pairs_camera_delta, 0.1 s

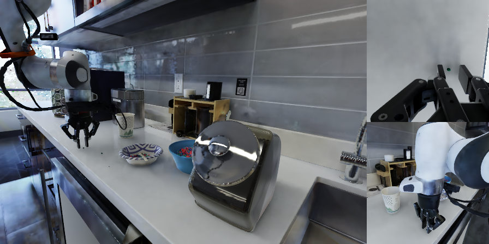R -400 89 744, -3 97 22, -73 13 -67, 26. Camera 280, 3 -98 -22

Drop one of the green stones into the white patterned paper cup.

position x=+3 y=+4 z=+1 rotation rx=+0.0 ry=+0.1 rz=+0.0 grip=+1
